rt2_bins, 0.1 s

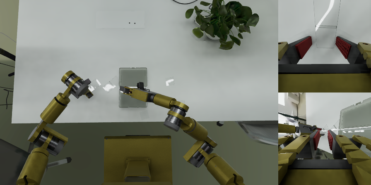R 506 57 208, 31 67 -67, 2 -71 -71, 21. L 537 288 10, 0 -1 -100, -79 -62 0, 62. Camera 323 -14 1356, 14 0 -99, -1 -100 0

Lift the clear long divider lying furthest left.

0 128 128 128 128 128 128 191 128 128 128 128 128 128 67
